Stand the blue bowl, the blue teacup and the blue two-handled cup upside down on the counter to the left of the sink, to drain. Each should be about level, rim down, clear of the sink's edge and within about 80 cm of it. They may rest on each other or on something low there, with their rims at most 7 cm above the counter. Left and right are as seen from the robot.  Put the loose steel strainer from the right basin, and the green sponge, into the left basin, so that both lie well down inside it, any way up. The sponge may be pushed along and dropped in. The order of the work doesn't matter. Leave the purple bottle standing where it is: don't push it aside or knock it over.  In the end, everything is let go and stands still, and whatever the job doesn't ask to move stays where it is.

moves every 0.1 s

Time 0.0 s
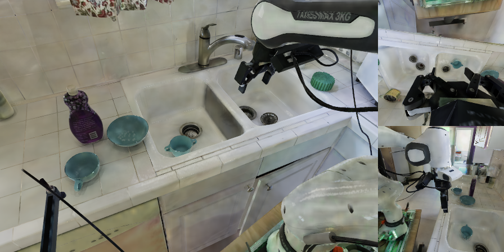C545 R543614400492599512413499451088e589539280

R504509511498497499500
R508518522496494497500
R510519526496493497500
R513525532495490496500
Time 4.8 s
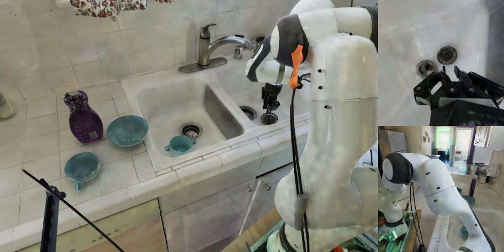C545 R588697467503600501519501402033e567561374

R496501502498499503500
R495500501499499503500
R495500500499499503500
R497500500
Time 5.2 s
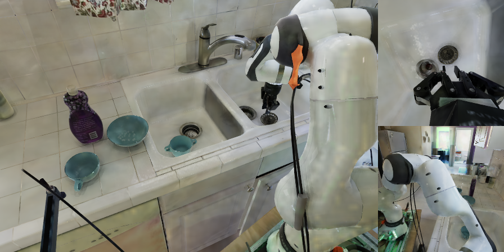C545 R587697467501600501519501402033e567561374

hold
hold
hold
hold
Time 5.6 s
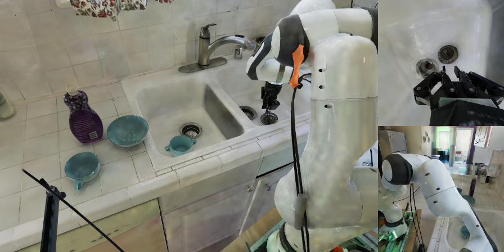C545 R587697467500600500520500402033e568562375

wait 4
R509511502
R519523505
R522527506
R522532507
R519534509
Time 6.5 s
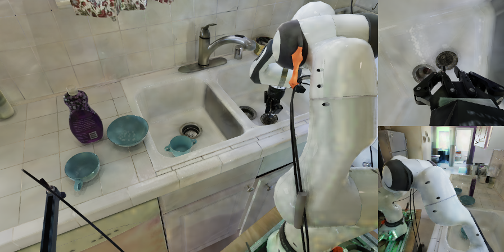C545 R592703467500600498519499402033e570565377

R513528510
R508523510
R504515509
R502508508
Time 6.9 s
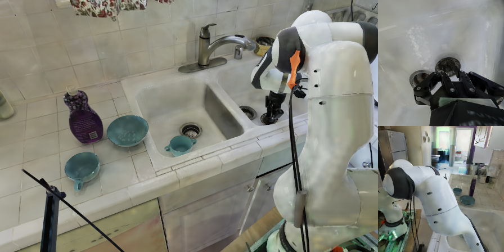C545 R596711468500600498519498402033e572571381

R501504507
R501501506
R501501505
R501501504
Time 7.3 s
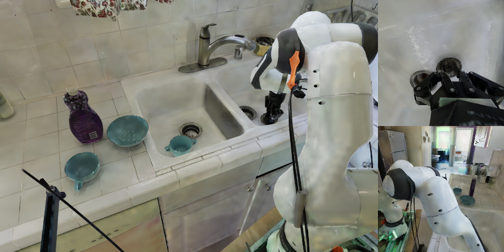C545 R595711468500600498520498402033e572571381

R501501504
R501501503
R501501501501500500467
R501501500500500500467
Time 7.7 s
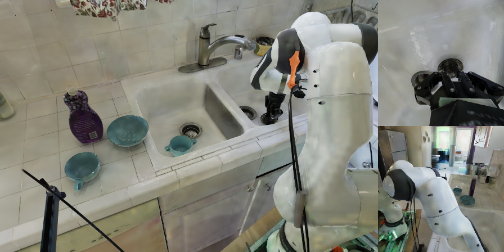C545 R596711470500600500520500402024e572572381

R500500499500500500471
R500500499500500500481
R499499499500500500488
R500499499500500500489
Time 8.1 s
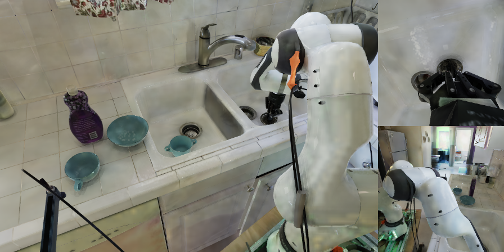C545 R596711470500600500520500402011e572571381

R500499499500500500489
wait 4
R500493499
R500487499
R500474499
R500462498
R500466496
R500474491
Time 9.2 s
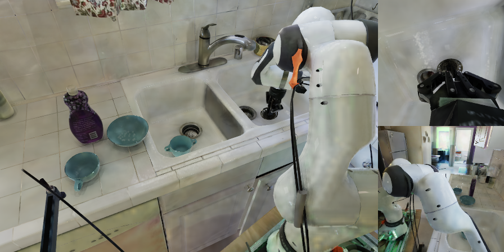C545 R596706472500600503520503402011e572569380

R501485488497500499490
R502492487496500499490
R502495487496500499490
R502495488496500499490
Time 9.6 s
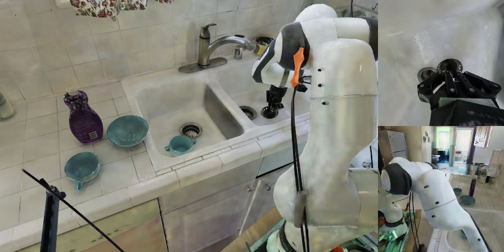C545 R595703472499600503519503402011e572567379

R503494491497500498490
R502494494
R501496497
R499498498
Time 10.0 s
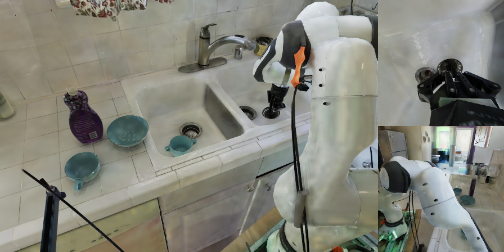C545 R596702469500600500520500402011e572566378

hold
R499502500
R500502501
R501501502
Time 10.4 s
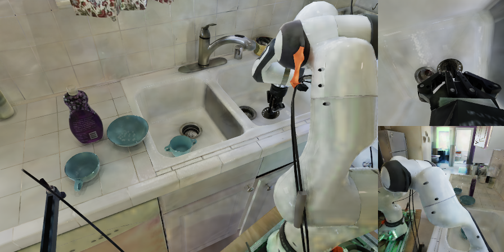C545 R595702469500600500520499402011e571565377

R501501502
R501501502
R500501502
R500501502
R500501502
R500501502
R500501502
R500501502
R500501502
R500501502
R500501502
R491486496
R482472490502499501490
R470453482
R462438473503499502490
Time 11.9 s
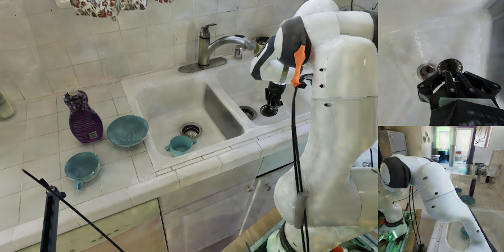C545 R593698469501600501520501402011e570563376

R456430467503499503490
R468446468502500502490
R468448465501500502490
R465449465501499502490
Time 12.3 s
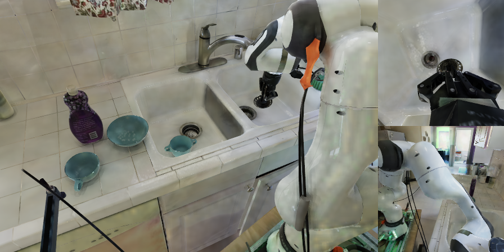C545 R580679465499600506521506402011e567549362

R459444465501499503490
R450440467502498503490
R445438469503498504490
R439443471503498503490
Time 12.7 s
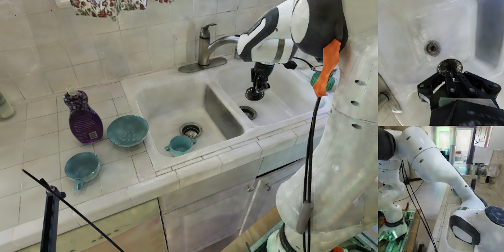C545 R567665460497600509522509403011e565542352

R436449474502498503490
R440464478
R446476483
R452485487499499501490
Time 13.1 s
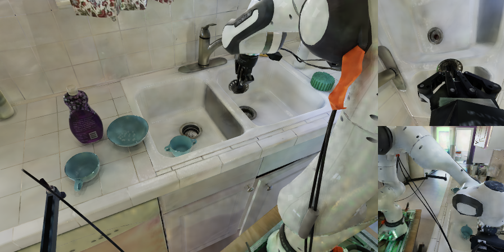C545 R546652456495599512524513404011e564537342

R468492491
R468497494498499500490
R465500497
R458503500497499499490
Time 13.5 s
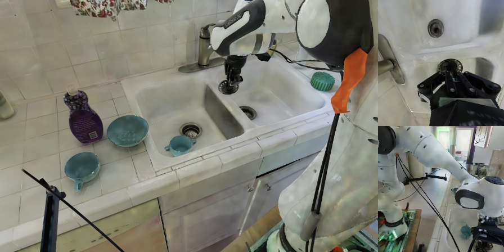C545 R537652454494599512525513404011e562537341

R464503502497499499490
R463509505497499498490
R464515507496499498490
R460519507496499498490
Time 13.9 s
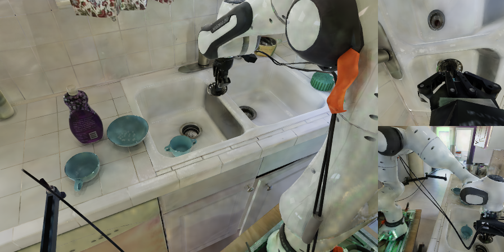C545 R524654454495599510526511404011e558539344

R467517507496500498490
R466519507496500498490
R465522507496500498490
R462525507496500498490
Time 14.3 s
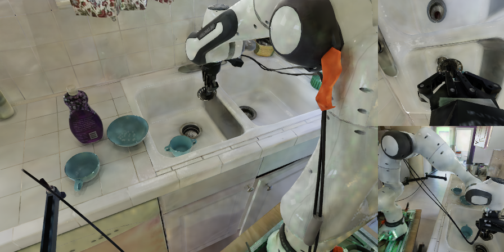C545 R515659454496600508527508404011e554542349

R468521507496500498490
R468523506496500498490
R467525506496500498490
R464528505496500498490
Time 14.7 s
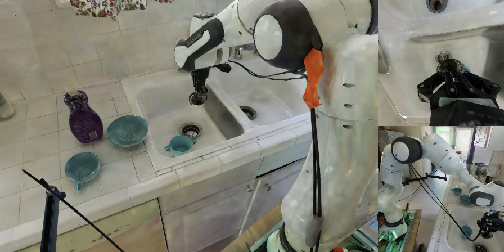C545 R504667455498600505527505404011e549547355

R470524505496500498490
R469526505496500498490
R468528505497500498490
R465531504497500498490
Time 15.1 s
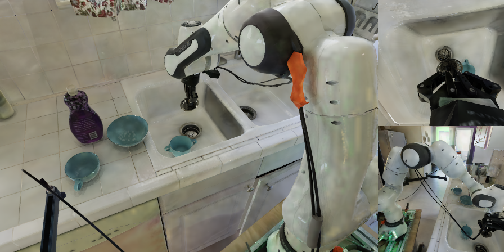C545 R497674455499600503527503404011e544552359

R471526503497500499490
R470528503
R469530504
R466533504
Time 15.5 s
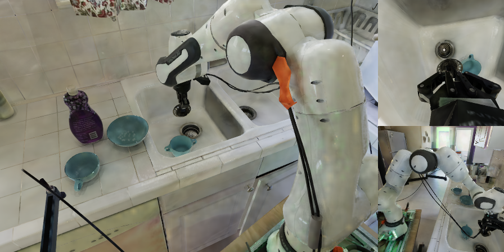C545 R487683454500600501527501404011e539558363

R471527504
R469530504
R468532504
R465535504
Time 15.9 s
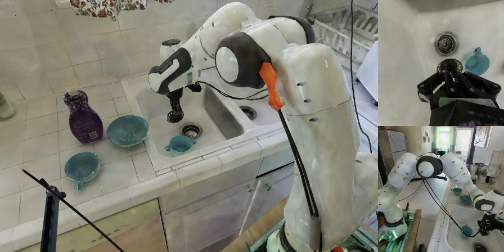C545 R479692452501600500527500404011e534565366

R464537504
R466535504
R471529505
R480526507
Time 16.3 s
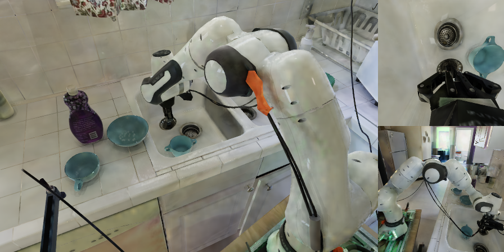C545 R471701451501600500527500404011e529572369

R488523508
R493520508
R495516507
R496514506
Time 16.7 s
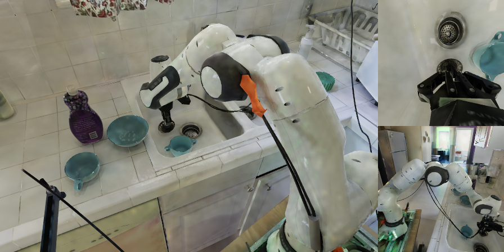C545 R470706452501600500527500404011e527576370

R496512506
R496512506
R496512506
R497512505
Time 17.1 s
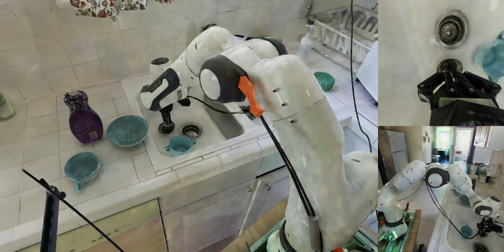C545 R469708452501600500527500404011e527578371

R497512505
R497510505
R497507505
R497505505
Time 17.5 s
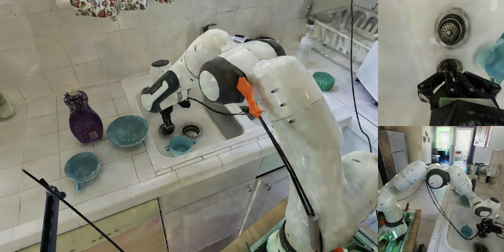C545 R469710452501600500527500404011e526579371

R497503505
R497503505500500501519
R497503505500500501519
R497504504500500500518
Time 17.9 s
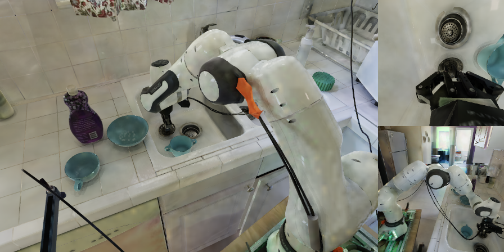C545 R469710453501600501528500404025e526580372

R498504503500500500509
R499503501
hold
hold
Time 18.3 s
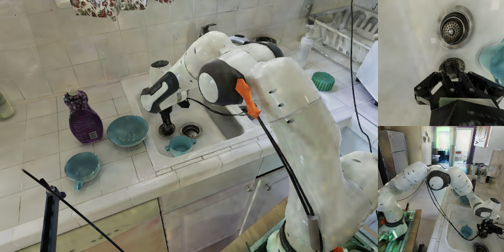C545 R469712453501600501528501404030e526581372

hold
R500498499
R501499498
R501499498
R501499498
R501499498
R501499498
R501499498
R501499498
R501499498
R501499498
R501499498
R501499499
R501499499
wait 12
R501489499
R501478499
R501464496
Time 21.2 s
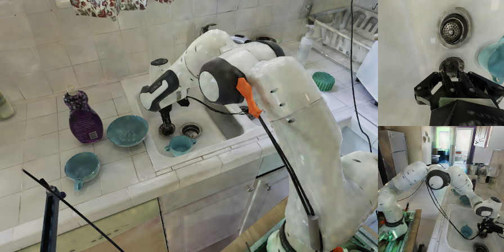C545 R468708454501600501528500404030e527579371

R502455492
R503459481499500501507
R504467471497499503507
R506480459497498504505
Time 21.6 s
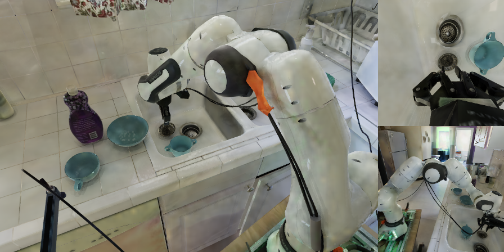C545 R468697450500600500528500404037e529570368

R507490451496498505500
R506495454497498506500
R505496454498498508500
R505495457499498508500
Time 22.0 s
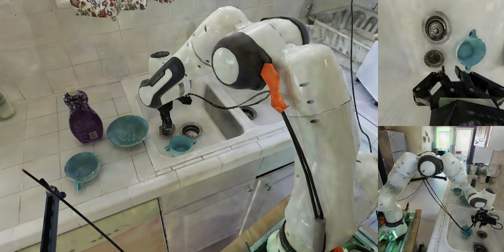C545 R470695438499600497530497405037e532563364

R505494460500498508500
R504494472500498507500
R503494477501499506500
R501494481501499506500
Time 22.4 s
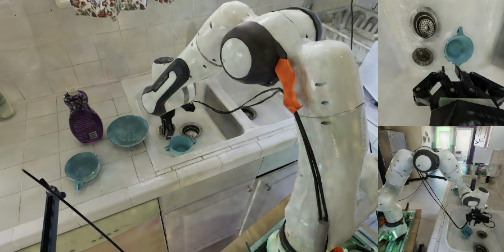C545 R472695427497600495531497405037e535557359

R500495484501499506500
R499496486501499506500
R498496489501499506500
R497496492501499506500
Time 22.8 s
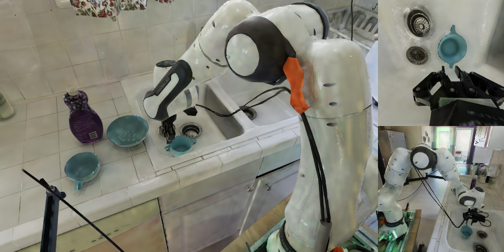C545 R473695421495600495531497405037e536554357

R497495494502499505500
R496495495502500505500
R496495495502500505500
R495496497501500505500
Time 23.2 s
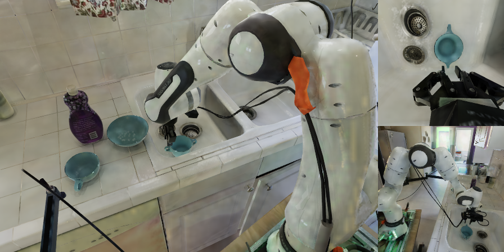C545 R474694417495600496532498405037e537552355

R495496500501500505500
R494496503501500505500
R494496505501500505500
R493497506501500505500
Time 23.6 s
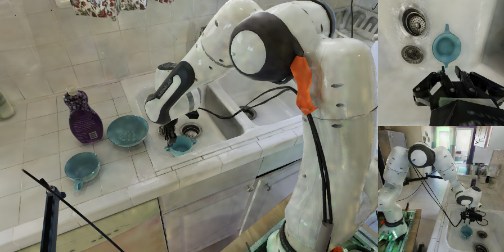C545 R474694416494600496532498405037e537551355

R493497506501500505500
R495498505501500503500
R497499503
R498499501
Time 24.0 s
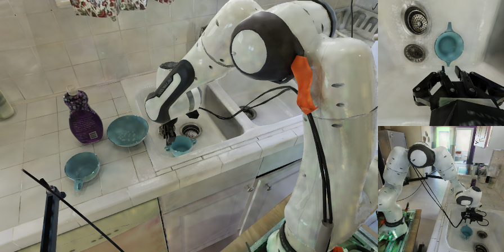C545 R472693418491600497531500405037e538551355

hold
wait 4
R499514499
R497528498500499500500
R496538498
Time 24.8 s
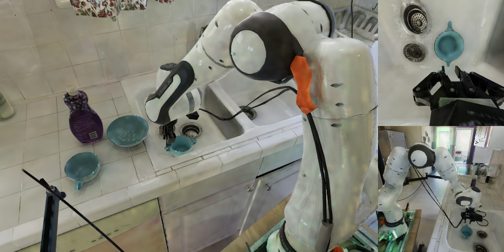C545 R472695417490599497532500405037e537552355

R495544499
R495539501
R494532503
R493522505
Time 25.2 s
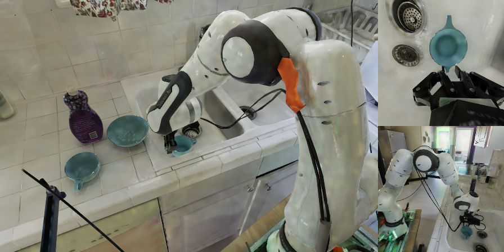C545 R473705415490599496532499405037e535557359

R492515506
R492510506
R492508506
R493508506
R493508506
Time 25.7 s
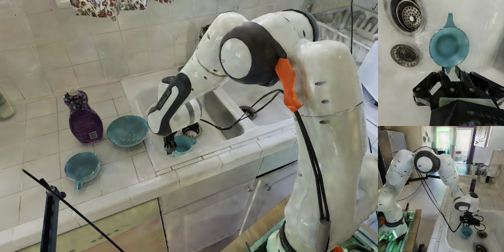C545 R472706416490599496532500405037e534558360

R493508505
R494508505
R496506503501499499463
R499504503501500499463
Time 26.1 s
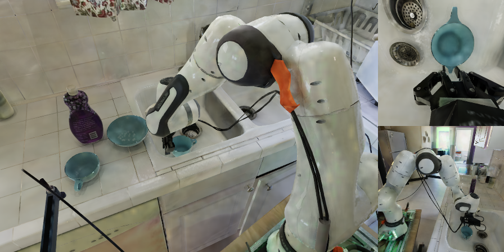C545 R470708416490599496532500405029e533559361

R501501502501500499466
R502499502501501499476
R503498502501501499486
R503498501500501500491
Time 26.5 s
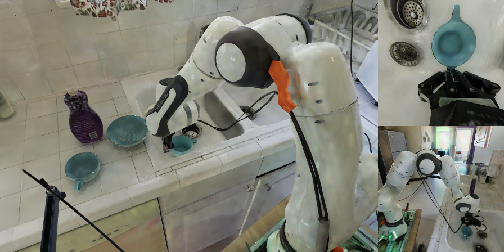C545 R470708417491599497533500406009e532560361

R502498500500501500491
R501498499500501500491
R501498499
R501498499
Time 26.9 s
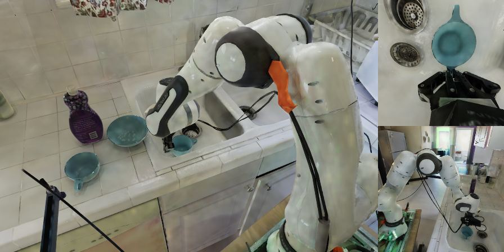C545 R471708417491600497532500405009e532560361

R501498499
R501498499
R501492499
R501486499
R501473499
R502463497
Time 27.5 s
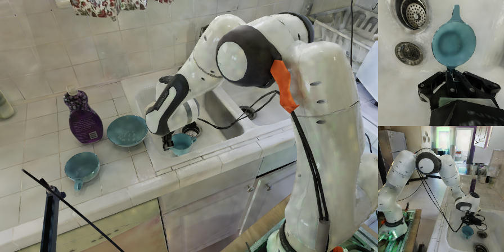C545 R470705419490599498532502405009e533559360

R504468494
R506477492
R507488489
R507496489497500498491
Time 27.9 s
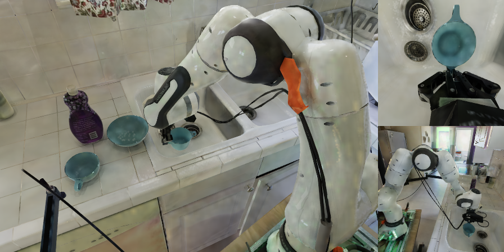C545 R469698420489599499532503405009e535555358

R507499489497500499491
R506499490
R504498492
R502497494
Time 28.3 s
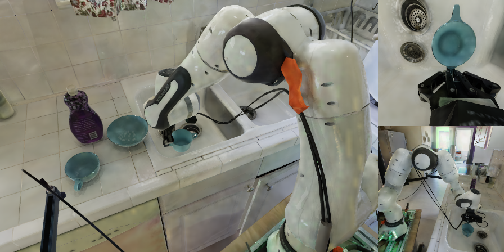C545 R471699418491600497532500405009e535555357

R501497497
R500498499
hold
hold
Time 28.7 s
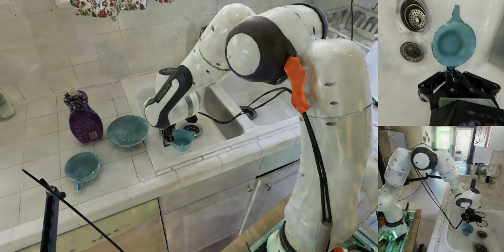C545 R471698417490599497532500405009e536554357

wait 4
R503483500
R507465500
R510441500500500503491
R511424499500500507491
